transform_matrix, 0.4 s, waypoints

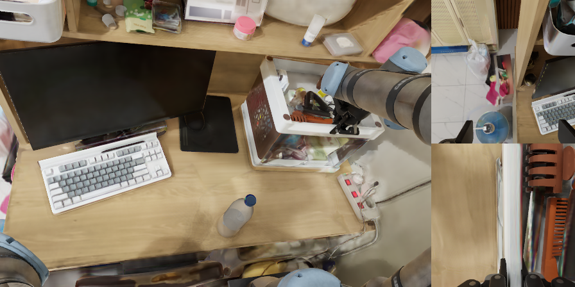R 466 -630 278, 7 0 -100, 100 -7 7, 15. L 373 368 627, 49 2 -87, 2 -100 -1, 88. Camera -7 10 947, 51 -29 -81, -16 -96 24
right matrix: 0.069 0.995 0.068 0.466 0.998 -0.069 -0.001 -0.630 0.004 0.068 -0.998 0.278; gripper: 0.015
left matrix: 0.873 0.017 0.488 0.373 0.010 -1.000 0.017 0.368 0.488 -0.010 -0.873 0.627; gripper: 0.088

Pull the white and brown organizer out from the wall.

right matrix: 0.117 0.990 0.077 0.392 0.993 -0.117 -0.007 -0.602 0.002 0.077 -0.997 0.282; gripper: 0.000
